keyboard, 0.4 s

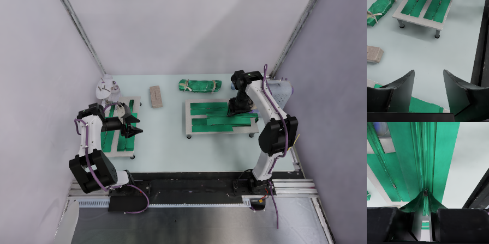R 220 777 507, 5 100 0, 1 0 -100, 8. L -227 745 430, 88 35 33, 35 -1 -94, 54. Camera 958, -2 86 51, 100 2 0

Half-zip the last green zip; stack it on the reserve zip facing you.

R> a14 f22 e1 j1 x7
